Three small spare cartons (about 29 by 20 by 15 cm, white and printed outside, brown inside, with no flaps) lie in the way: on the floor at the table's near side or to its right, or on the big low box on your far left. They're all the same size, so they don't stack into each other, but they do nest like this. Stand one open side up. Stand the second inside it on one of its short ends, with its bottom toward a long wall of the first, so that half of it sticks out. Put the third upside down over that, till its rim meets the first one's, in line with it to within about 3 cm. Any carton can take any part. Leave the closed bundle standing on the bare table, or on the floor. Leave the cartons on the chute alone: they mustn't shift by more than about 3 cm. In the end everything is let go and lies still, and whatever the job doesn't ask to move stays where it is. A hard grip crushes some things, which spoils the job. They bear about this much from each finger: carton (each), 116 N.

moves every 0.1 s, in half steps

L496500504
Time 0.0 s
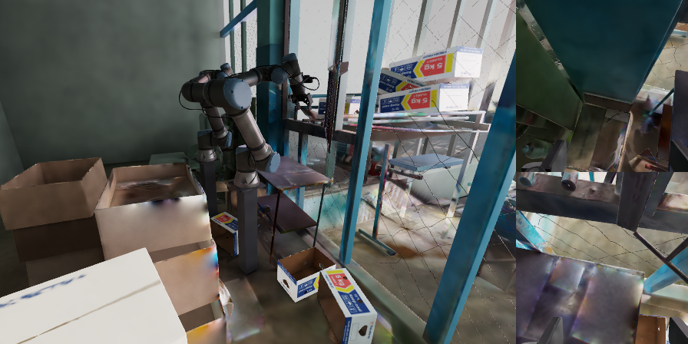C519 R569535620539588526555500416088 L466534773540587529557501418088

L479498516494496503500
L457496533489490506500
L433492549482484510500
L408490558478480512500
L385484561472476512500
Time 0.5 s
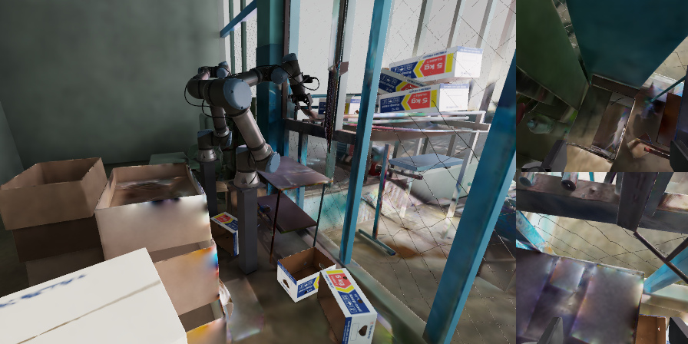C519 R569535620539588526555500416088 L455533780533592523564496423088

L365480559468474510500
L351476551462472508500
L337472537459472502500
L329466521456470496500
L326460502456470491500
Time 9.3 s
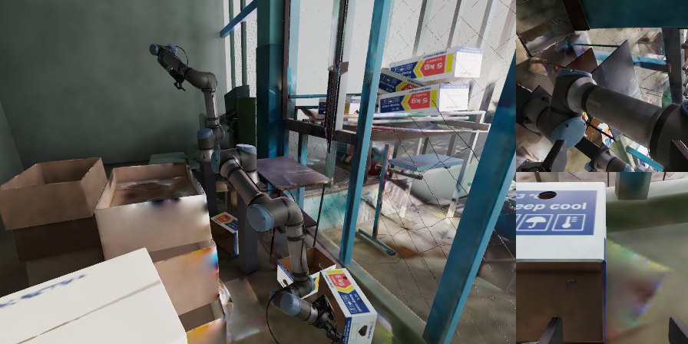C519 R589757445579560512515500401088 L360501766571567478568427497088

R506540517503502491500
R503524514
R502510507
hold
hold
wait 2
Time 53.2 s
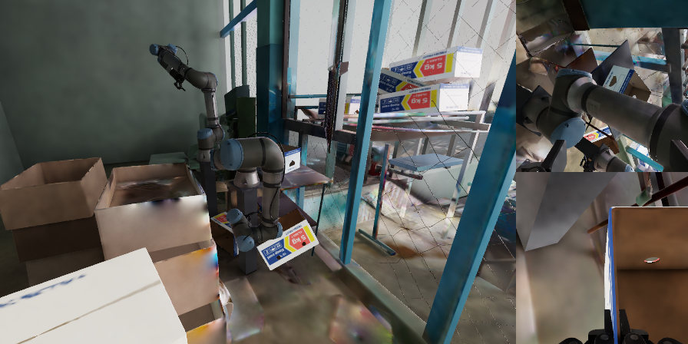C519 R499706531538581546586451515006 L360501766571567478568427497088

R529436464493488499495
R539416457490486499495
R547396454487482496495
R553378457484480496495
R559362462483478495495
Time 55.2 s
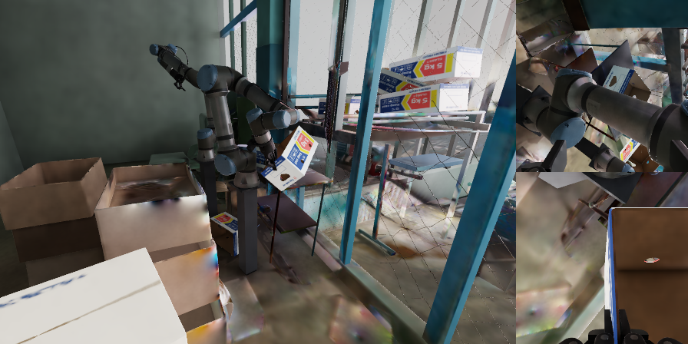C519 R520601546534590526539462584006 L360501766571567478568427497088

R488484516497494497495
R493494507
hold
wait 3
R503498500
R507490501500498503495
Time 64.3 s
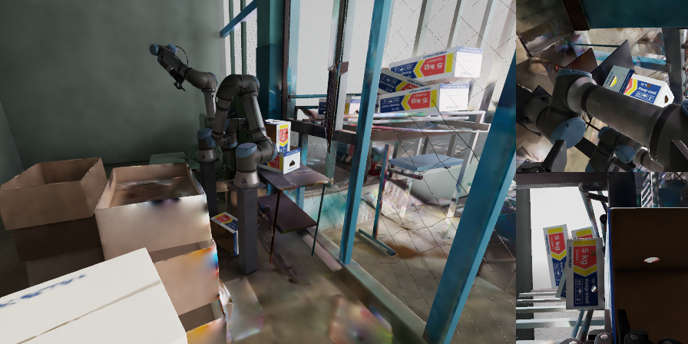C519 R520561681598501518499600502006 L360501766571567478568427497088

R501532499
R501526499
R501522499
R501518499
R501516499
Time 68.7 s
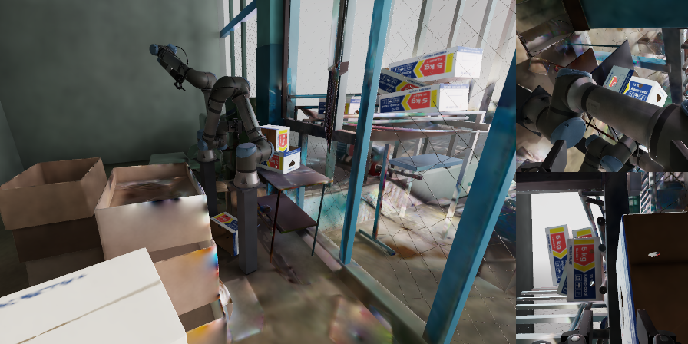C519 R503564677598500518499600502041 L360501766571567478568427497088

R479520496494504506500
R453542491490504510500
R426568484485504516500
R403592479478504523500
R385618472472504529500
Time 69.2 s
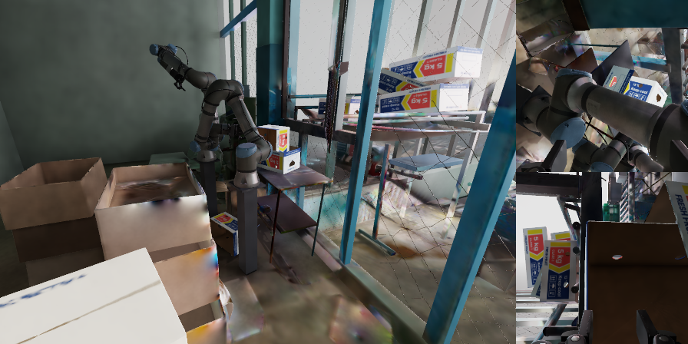C519 R488577674598514514487599491041 L360501766571567478568427497088

R366640465467500535500
R351658459462496539500
R339668453457490542500
R336670448457486542500
R338664443455482540500
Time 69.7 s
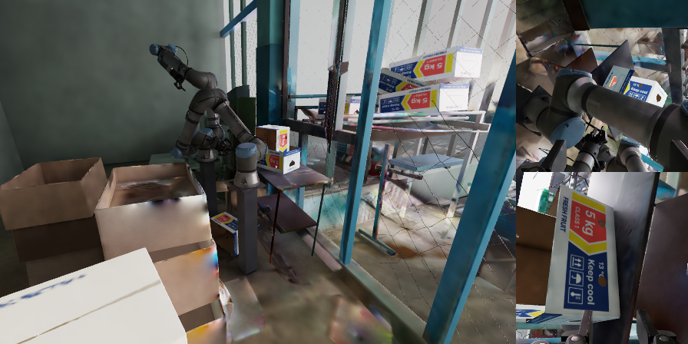C519 R454613664587548510460582460041 L360501766571567478568427497088

R349652443460480539500
R369628448465480533500
R399598458474482524500
R434560473483488514500
R470528488492494506500
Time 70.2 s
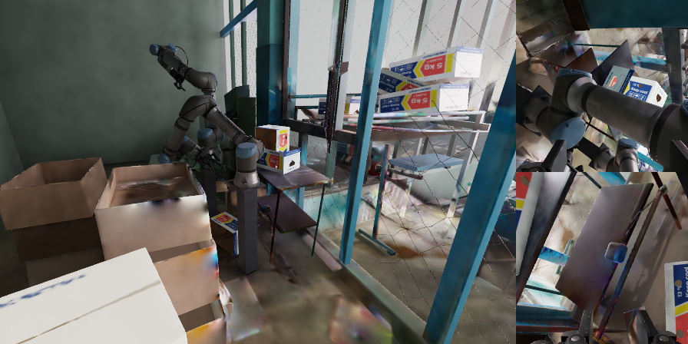C519 R429637654574567507451561438041 L360501766571567478568427497088

R494508497
R500502500
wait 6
R496508501
R483526506496494501500
R463552512490486502500
R444582518482478502500
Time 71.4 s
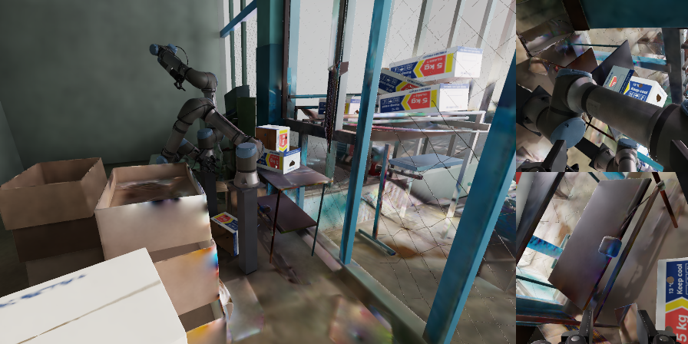C519 R426641655573568508453559434041 L360501766571567478568427497088

R431610522477470500500
R423634525473466502500
R420656525470460502500
R423674523468456502500
R430688518467452499500
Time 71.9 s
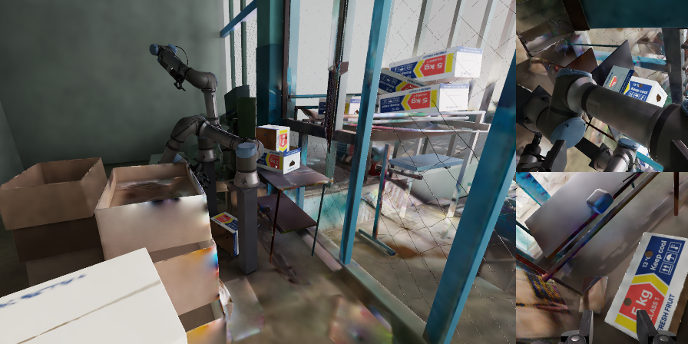C519 R407677661569571513477539411041 L360501766571567478568427497088

R439698517467450499500
R452702512467450499500
R465702508467450499500
R479694502470452496500
R490682502473454496500
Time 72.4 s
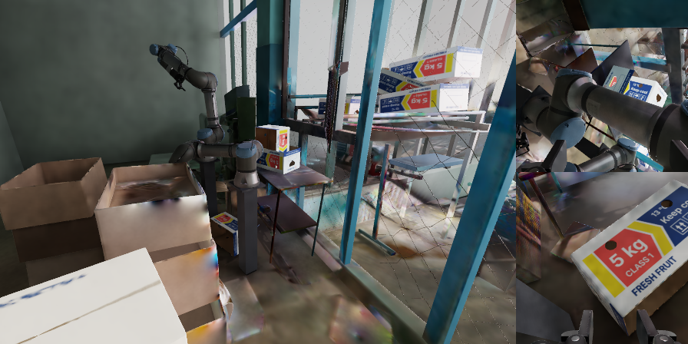C519 R398718663564574520511517402041 L360501766571567478568427497088

R501664499477460498500
R508642497480464498500
R511616494483470497500
R511586497489476497500
R507552498493486499500
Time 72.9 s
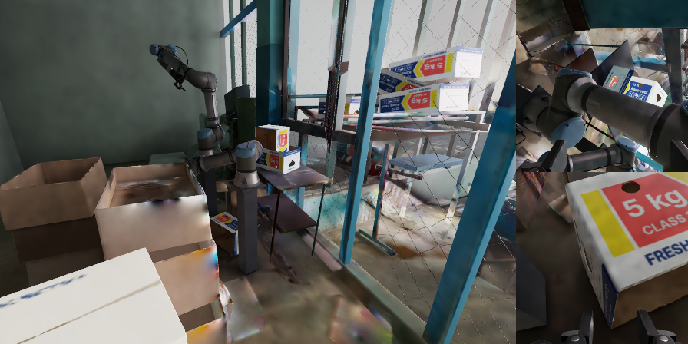C519 R400750662559576525538501408041 L360501766571567478568427497088

R503522500497494500500
R500506500
hold
hold
hold
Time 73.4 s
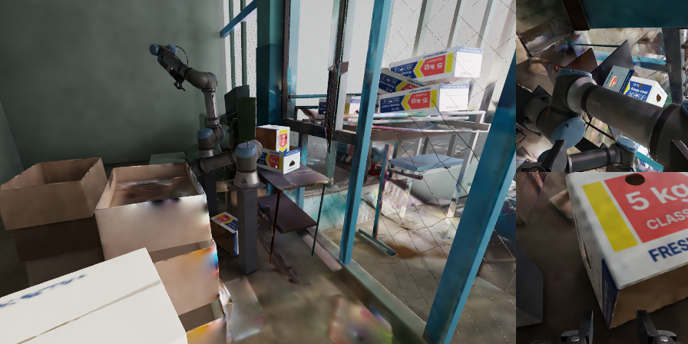C519 R401752662559577525540500408041 L360501766571567478568427497088

R503508506500498500516
R509516511500498500516
R514524517500498500514
R512518511
R513520510
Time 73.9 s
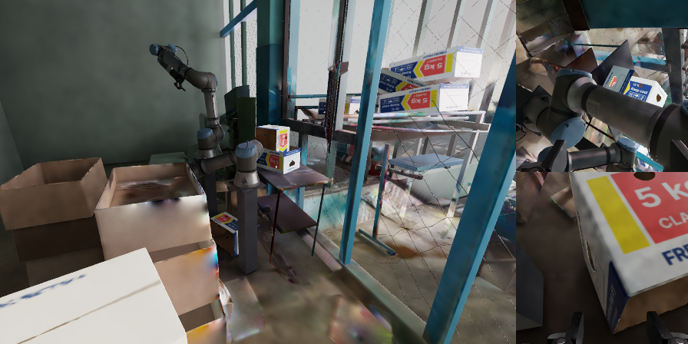C519 R402755664559577526541500409057 L360501766571567478568427497088

R516520507
R523526508
R521526510
R521528510
R521526510
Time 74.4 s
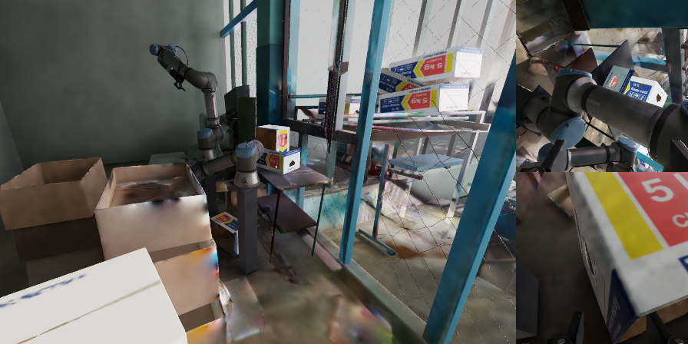C519 R406761666559577526541500409057 L360501766571567478568427497088

R520526508
R517522508
R510514504500500500462
R504504501501500499462
R503502500501500499464
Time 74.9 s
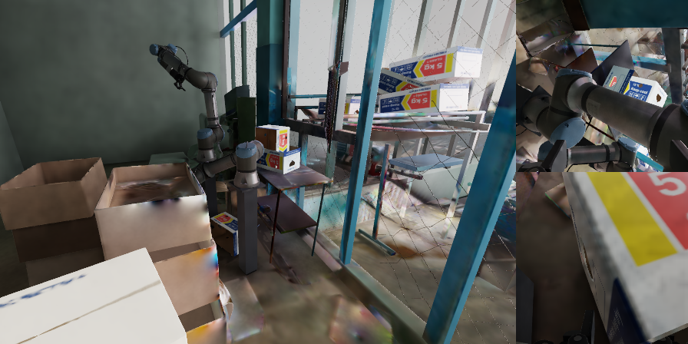C519 R409764667559577526541500409030 L360501766571567478568427497088

R503500500501500499481
hold
hold
hold
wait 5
R500500500500500500493
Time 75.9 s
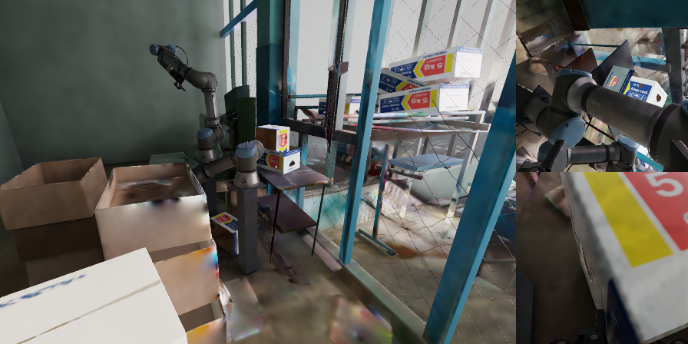C519 R409764667559576526541500409019 L360501766571567478568427497088

R500500500500500500493
R500500500500500500493
hold
hold
hold
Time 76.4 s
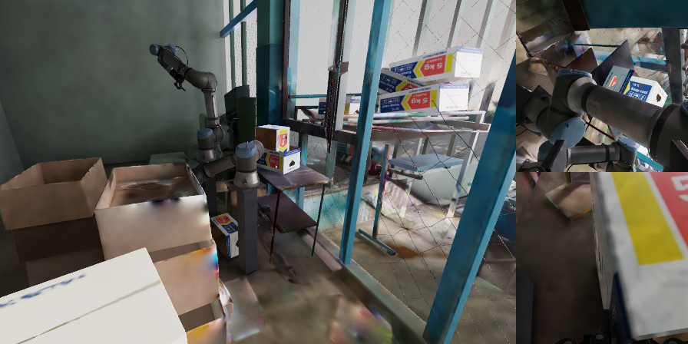C519 R409764667559576526541500409012 L360501766571567478568427497088

hold
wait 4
R500500500500500500489
R500500500500500500489
R500500500500500500490
R500500500500500500495
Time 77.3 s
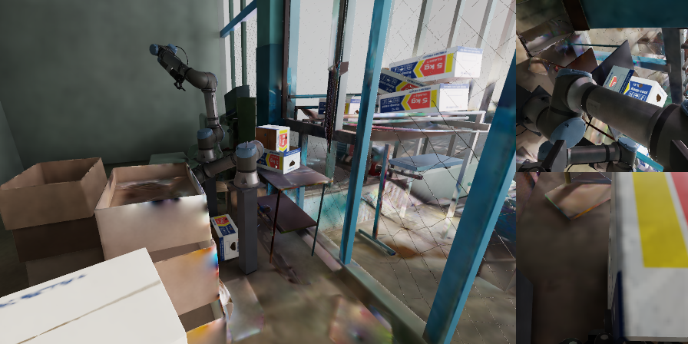C519 R409764667559576526541500409006 L360501766571567478568427497088

R500500500500500500495
R500500500500500500495
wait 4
R500488500
R500476500
R499466501
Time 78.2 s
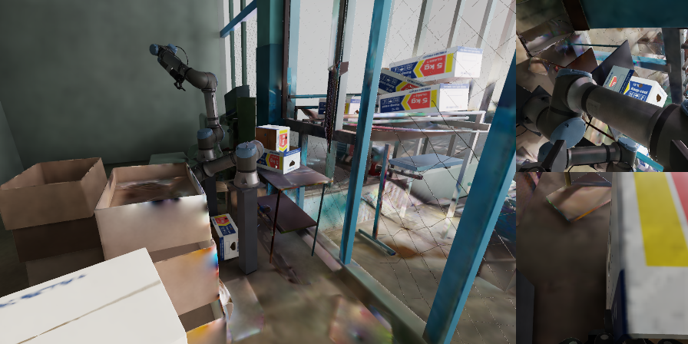C519 R409762667559576526541500409006 L360501766571567478568427497088

R499466501
R500466500
R500466500
R500466500
R499474501
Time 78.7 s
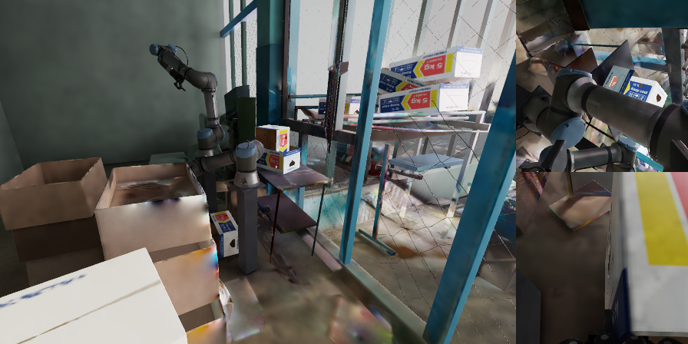C519 R409754667559576526541500409006 L360501766571567478568427497088

R500484500
R500496500
hold
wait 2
R500494500
R501478501504504499495
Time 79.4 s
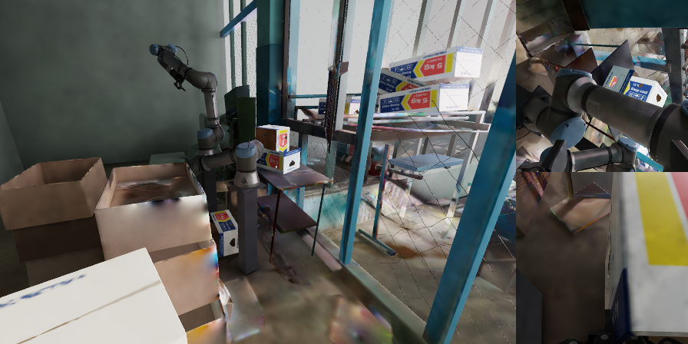C519 R409752667559576526540500408006 L360501766571567478568427497088

R504452501507510496495
R507424501513514493495
R508398500517518491495
R513374501522520488495
R516354501525524488495
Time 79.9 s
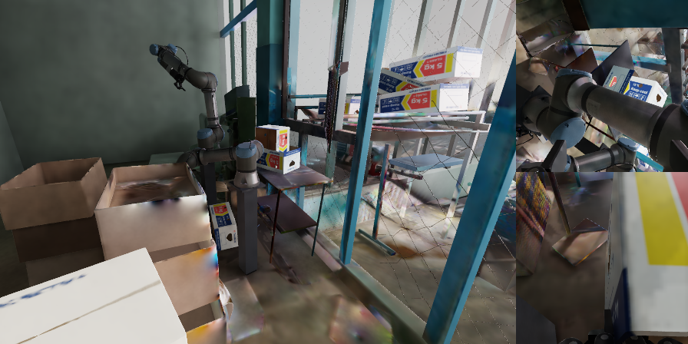C519 R411732667567569527528510405006 L360501766571567478568427497088

R521336498529524487495
R524322498534526485495
R527310498538524484495
R532302498539524485495
R537294497542520485495
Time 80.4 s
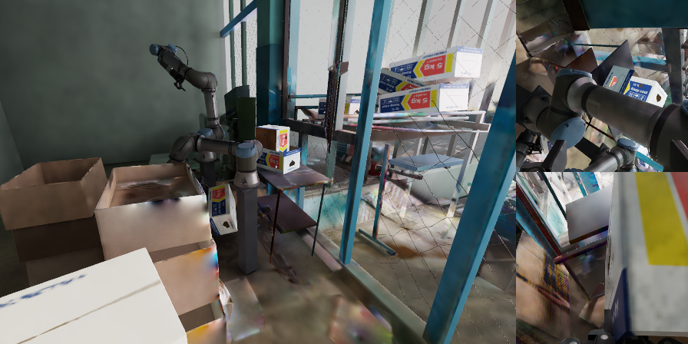C519 R418690667580552530512534407006 L360501766571567478568427497088

R540292497544520487495
R542294496545516485495
R545300496545514488495
R548310496545510488495
R547322498542508491495
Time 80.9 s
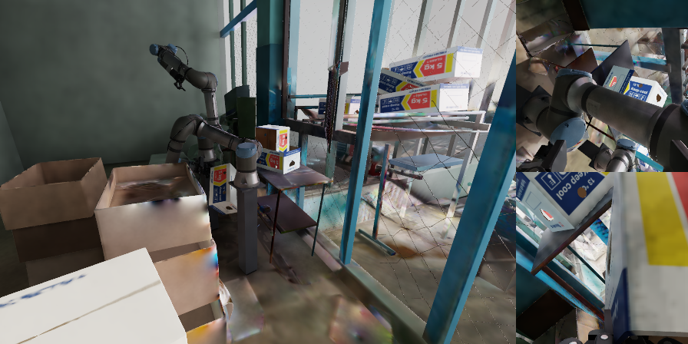C519 R428644666588532535507564423006 L360501766571567478568427497088

R547336498539504491495
R544350498537502491495
R541370498532500492495
R535390498530500495495
R530414498523500497495
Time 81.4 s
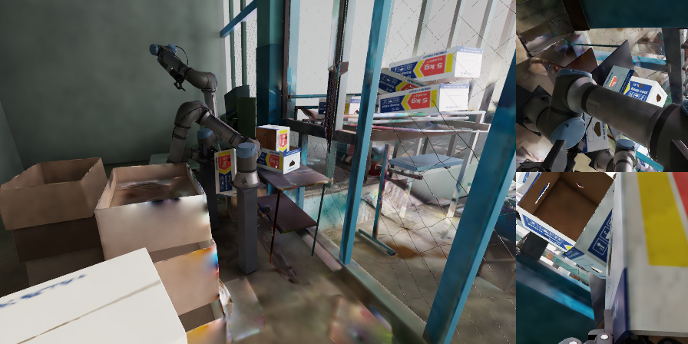C519 R437613665590517540510582443006 L360501766571567478568427497088

R521436498517498497495
R513462498510498498495
R506482500
R501496501
hold
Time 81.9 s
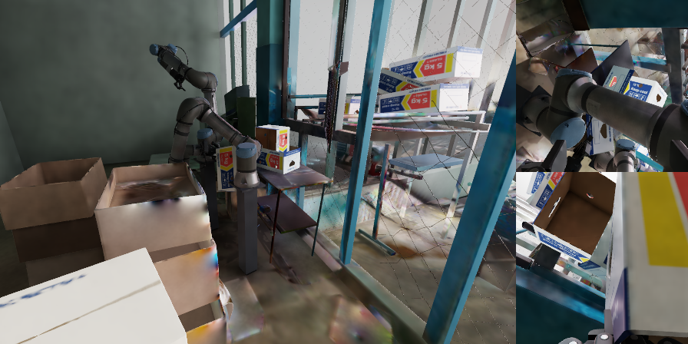C519 R440607665590514542511585448006 L360501766571567478568427497088

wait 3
R494490500
R477466506503498500495
R454428514507494501495
R431388520510490504495
R420352520511488505495
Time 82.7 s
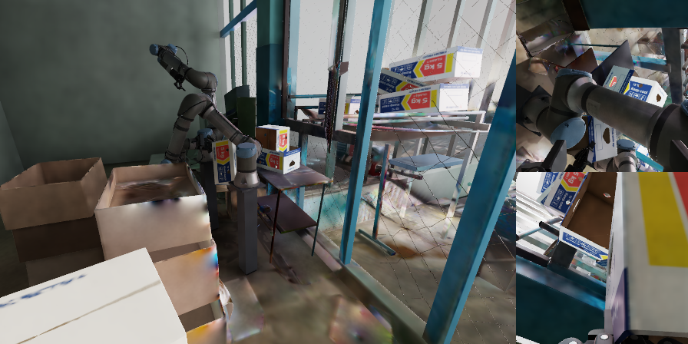C519 R433596667589512545512587452006 L360501766571567478568427497088

R415320521513486507495
R420292520516484507495
R428272517517484508495
R444260512517484508495
R463256509516482510495
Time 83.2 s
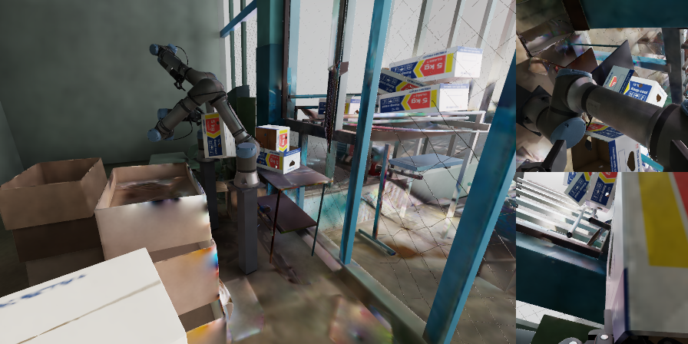C519 R415542672581511558513593465006 L360501766571567478568427497088

R485262505516482510495
R501278501513484510495
R514304500511486508495
R523336500510488507495
R523376500509490506495
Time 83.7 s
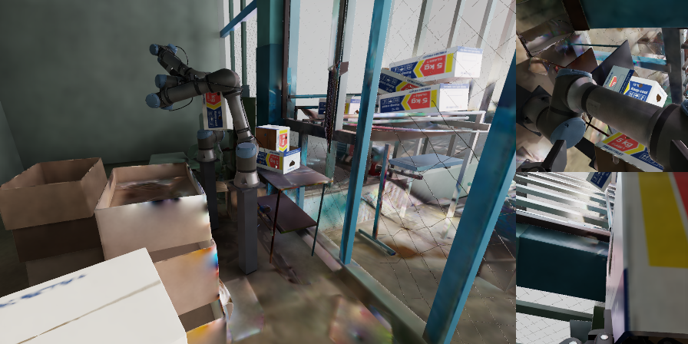C519 R416497672573509568510596476006 L360501766571567478568427497088

R516426498504494504495
R507468498
R501494499
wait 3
R507500507501504496495
R527502529505514480495
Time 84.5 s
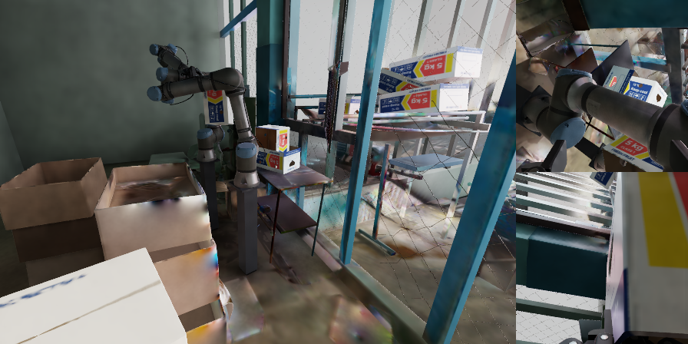C519 R418490672572509569510597477006 L360501766571567478568427497088

R558508561506526459495
R586522592506538436495
R611540613500542422495
R632564625493544412495
R656594629480542408495
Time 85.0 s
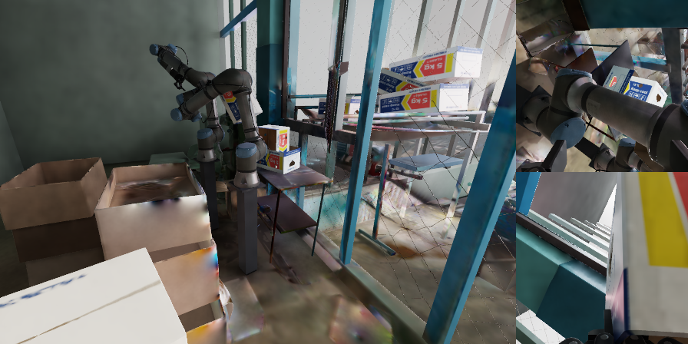C519 R438496692582469547548583471006 L360501766571567478568427497088

R680626621469540409495
R700652601459536419495
R706664572452530431495
R693656539452526448495
R660630513457520464495
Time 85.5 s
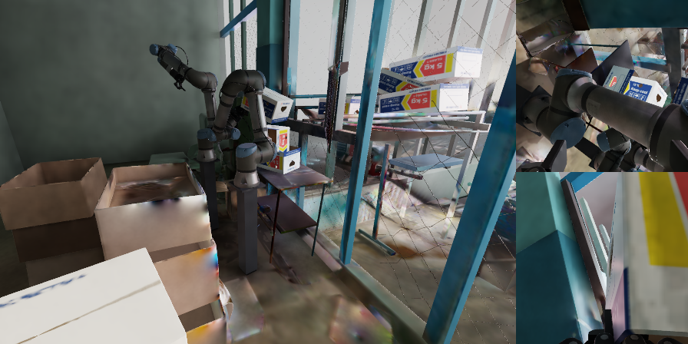C519 R482528713564436544572528437006 L360501766571567478568427497088

R603586500473514479495
R547540498487506490495
R510510498
hold
hold
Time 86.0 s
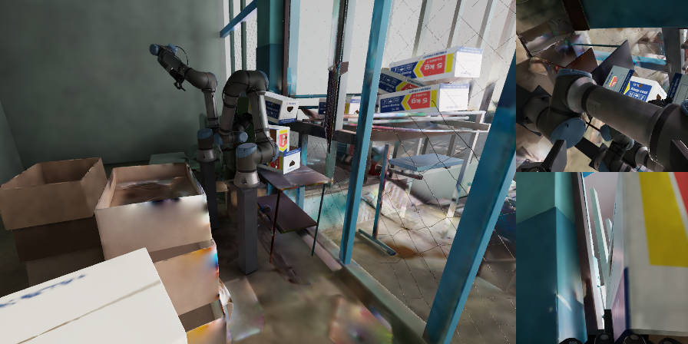C519 R495539713561436548570514430006 L360501766571567478568427497088

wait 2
R497510497
R494522494503500497495
R491532492504500496495
R491532492506502494495
R494522494
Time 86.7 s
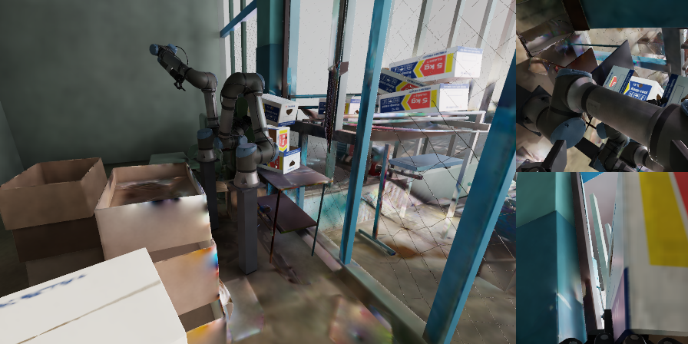C519 R494544712559433545570514430006 L360501766571567478568427497088

R494522500
R494524503
R493534504
R494534506
R494534506
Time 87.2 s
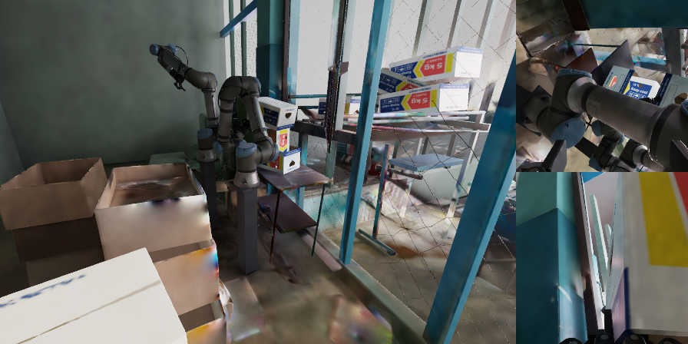C519 R493550712559433545570514429006 L360501766571567478568427497088

R494532506
R494532503
R496526504
R496528504499500499495
R496530507
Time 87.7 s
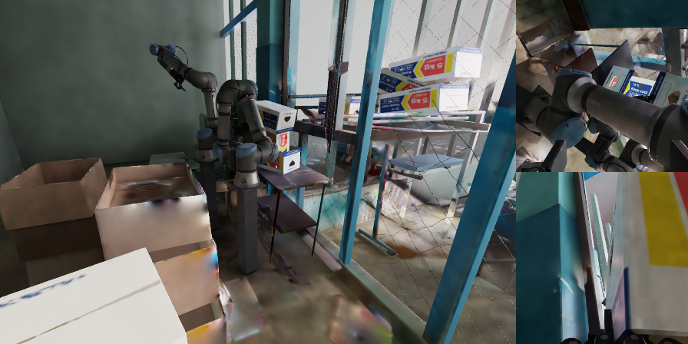C519 R492556713559433545570514429006 L360501766571567478568427497088

R496534507497500497495
R496532507496500496495
R497526506
R497528506497502497495
R497530506497502497495
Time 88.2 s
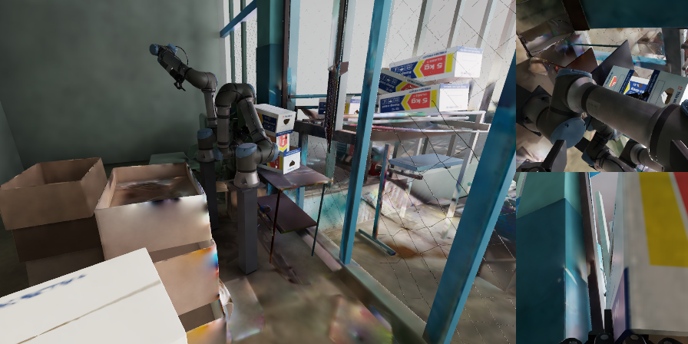C519 R491564714557433547570510429006 L360501766571567478568427497088

R496534507
R497532509496502496495
R499526507
R500528506
R500530503499500499495
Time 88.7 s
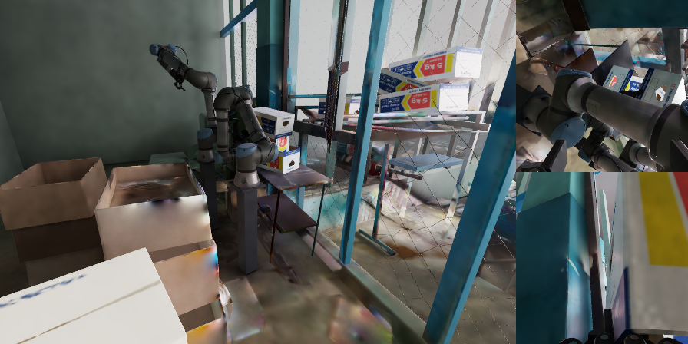C519 R490570716557433548569507428006 L360501766571567478568427497088

R499534504497500497495
R501532504
R501534504497502497495
R501530504
R500530503497502497495
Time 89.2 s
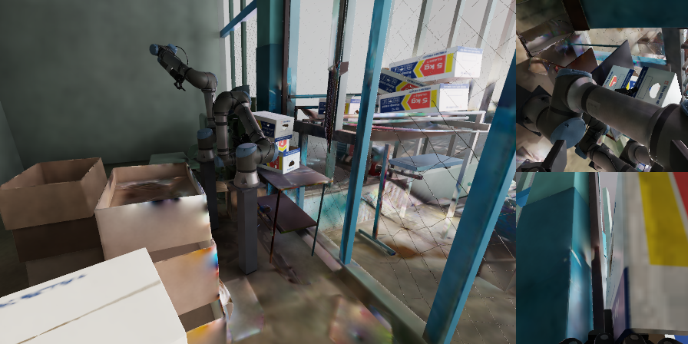C519 R490577716556433549569504427006 L360501766571567478568427497088

R501530504
R501534504497500497495
R501534504
R501534504497500497495
R501530504
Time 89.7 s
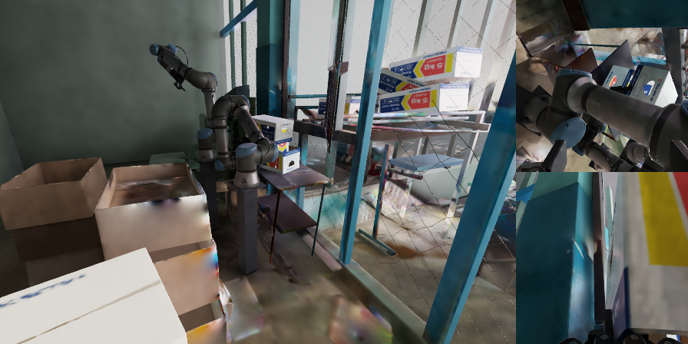C519 R490584717555433550569502427006 L360501766571567478568427497088

R500530503
R501530501499500499495
R501534501
R501534501
R500534503
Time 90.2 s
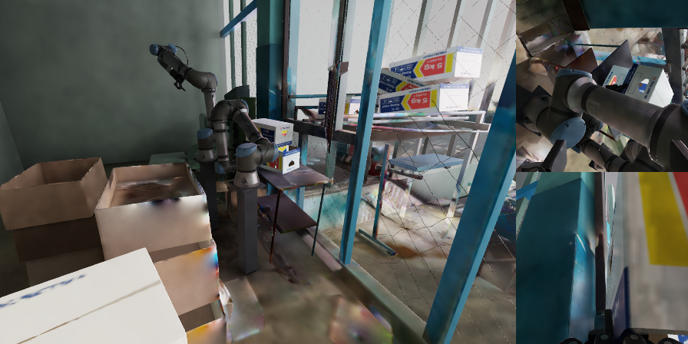C519 R491592718554433550568500427006 L360501766571567478568427497088

R501524501
R501518501
R501516499
R500518500
R500516500
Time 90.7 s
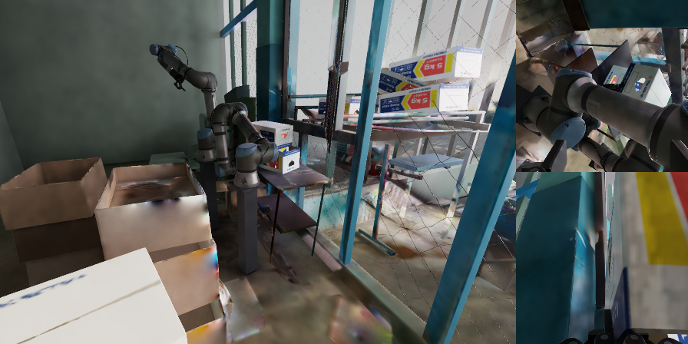C519 R491595718554433550568500427006 L360501766571567478568427497088

R500510500499500499515
R500506500499500499515
R500502500500500500515
hold
hold
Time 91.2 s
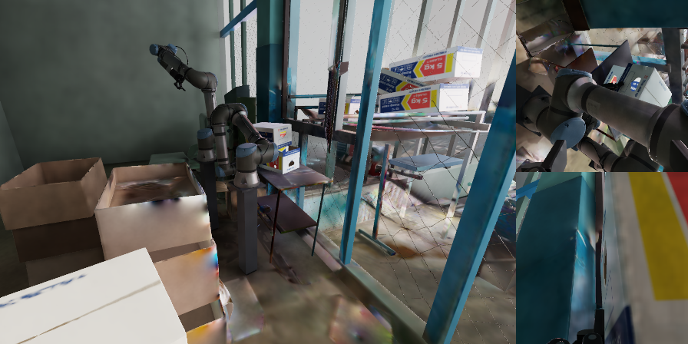C519 R491596718554432550568500427021 L360501766571567478568427497088

hold
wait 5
R496510496
R491520492
R487528487
R487528487
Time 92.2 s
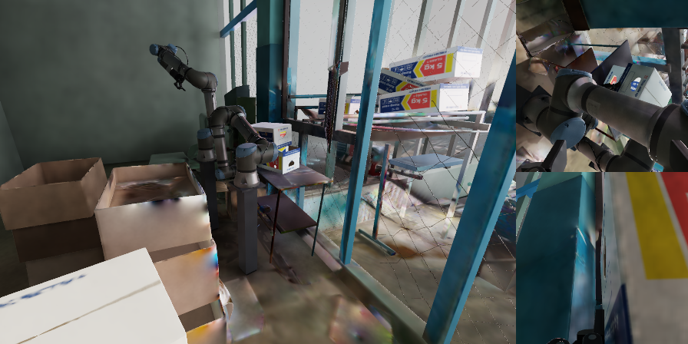C519 R489600717554433550568500427020 L360501766571567478568427497088

R486528486
R486526489
R489518492
R491518492
R490522490
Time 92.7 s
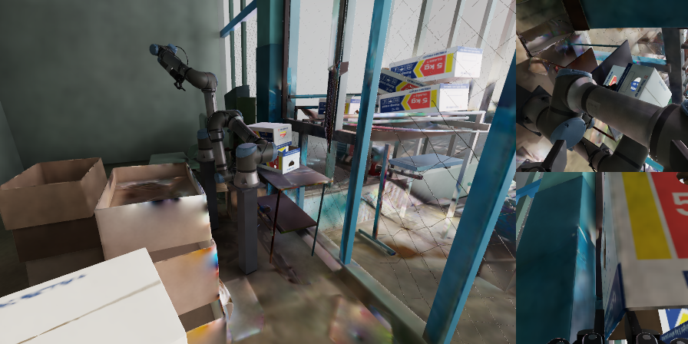C519 R486605714554433550568500427020 L360501766571567478568427497088

R487528487
R487528487
R487526487
R488524489
R490518490
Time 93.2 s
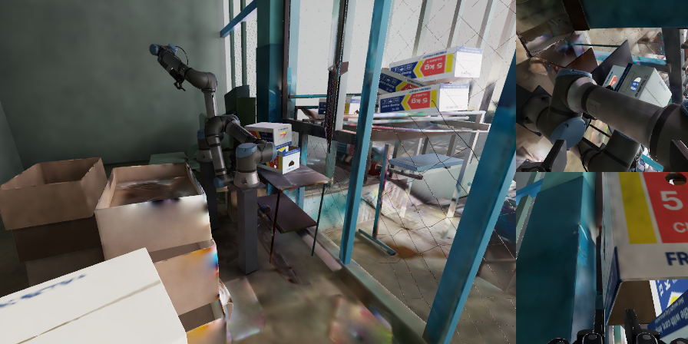C519 R484611711554433550568500427020 L360501766571567478568427497088

R487514496
R484510502
R482510505
R483508503
R484508502
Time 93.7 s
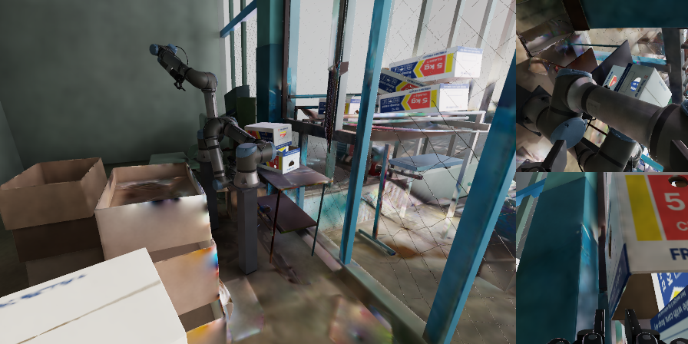C519 R480614711554433550568500427020 L360501766571567478568427497088

R487506502
R487506502
R487506502
R490506502
R493506502
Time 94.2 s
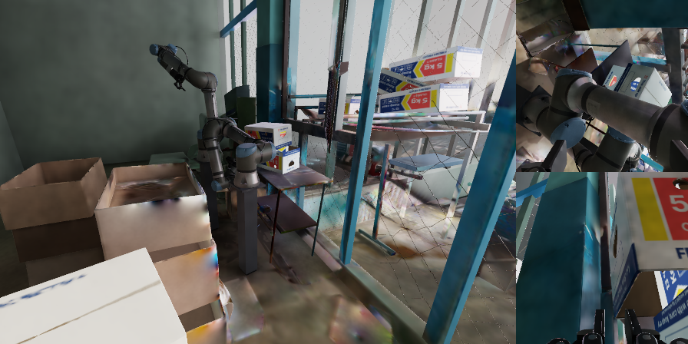C519 R478615712554433550568500427020 L360501766571567478568427497088

R493504502500500500540
R492504500500500500540
R493502502500500500540
R494504500500500500540
R494502500500500500539
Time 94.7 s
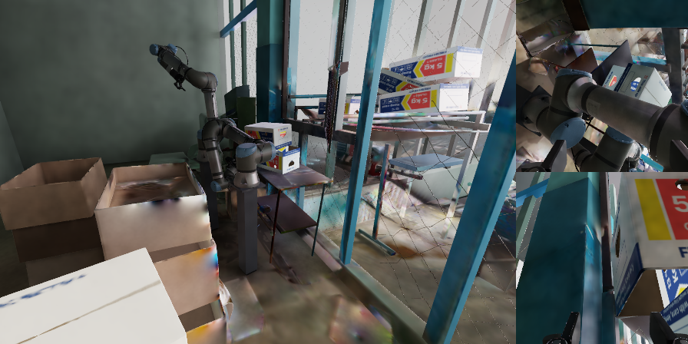C519 R476616712554433550568500427062 L360501766571567478568427497088

R494502500500500500526
R496502501500500500513
R496502501
R494504500
R494502500
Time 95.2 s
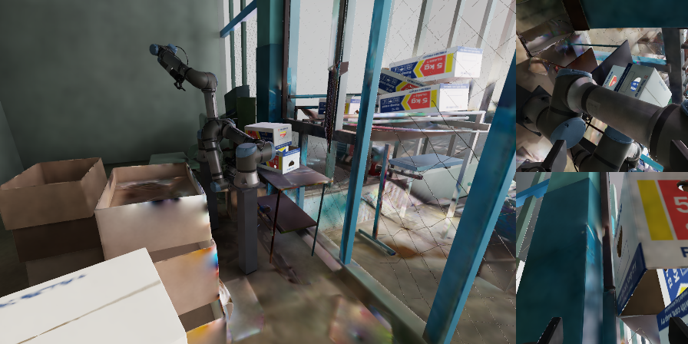C519 R475616712554433550568500427088 L360501766571567478568427497088

R494502500
R496502501
R493502502
R496504501
R497502500
